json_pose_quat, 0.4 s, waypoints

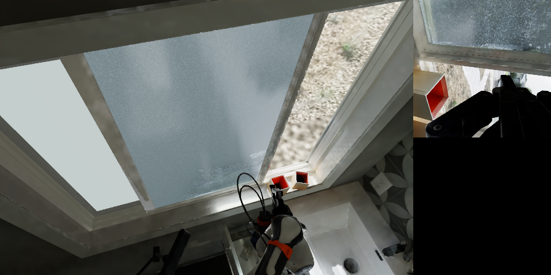R 583 -335 360, 96 -1 -27, 28 3 96, 0. Camera 154 -15 1387, 57 -6 -82, -11 -99 0
{"arm": {"position": [0.583, -0.335, 0.360], "rotation": [0.435, 0.559, 0.570, 0.416], "gripper": 0.000}}

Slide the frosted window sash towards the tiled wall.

{"arm": {"position": [0.679, -0.327, 0.369], "rotation": [0.495, 0.509, 0.506, 0.490]}}
